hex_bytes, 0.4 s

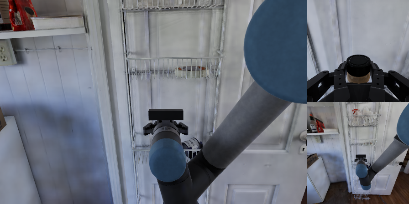R 30 327 625, 4 21 98, 100 0 -4, 41. Camera 398, -1 37 93, 100 3 0

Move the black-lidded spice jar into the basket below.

75A80182A800800800FC6
